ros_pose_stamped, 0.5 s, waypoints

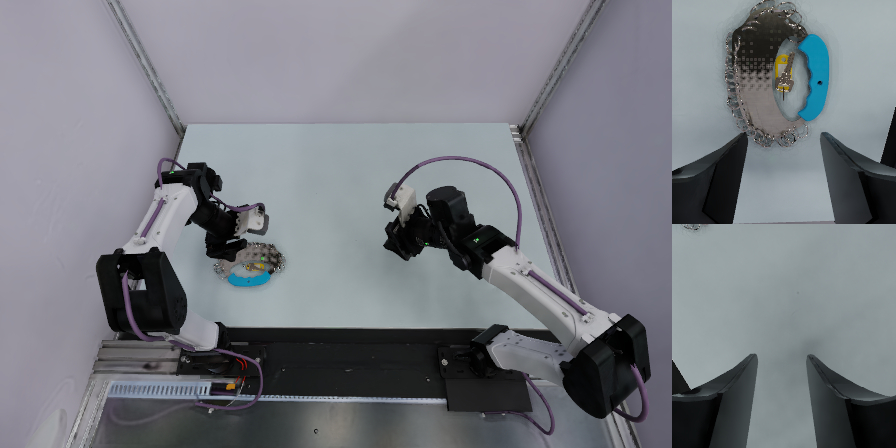R 246 -95 175, 45 67 -59, 83 -55 1, 41. L 250 284 122, -1 -42 -91, -100 -1 1, 60. Camera -171 14 939, 51 2 -86, 2 -100 -2
right_pose: {position: {x: 0.2462, y: -0.0951, z: 0.1750}, orientation: {x: -0.783, y: -0.425, z: -0.402, w: 0.210}}
right_gripper: {position: 0.0407}
left_pose: {position: {x: 0.2502, y: 0.2843, z: 0.1219}, orientation: {x: 0.696, y: -0.685, z: 0.149, w: 0.157}}
left_gripper: {position: 0.0597}

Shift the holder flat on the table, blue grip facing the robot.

right_pose: {position: {x: 0.2459, y: -0.0953, z: 0.1748}, orientation: {x: -0.783, y: -0.425, z: -0.403, w: 0.210}}
right_gripper: {position: 0.0417}
left_pose: {position: {x: 0.2486, y: 0.2852, z: 0.1220}, orientation: {x: 0.692, y: -0.689, z: 0.147, w: 0.159}}
left_gripper: {position: 0.0602}
